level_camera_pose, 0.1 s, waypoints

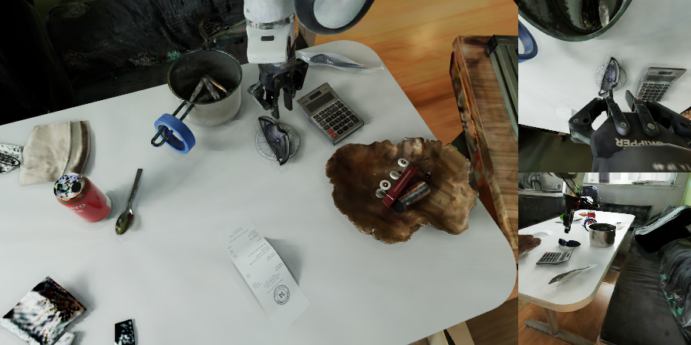R 45 576 451, 12 98 -18, 80 1 61, 34. Camera 680, -1 89 46, 100 1 0
R511644363512598482580501561034

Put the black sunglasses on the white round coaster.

R513631362512598483579501561040
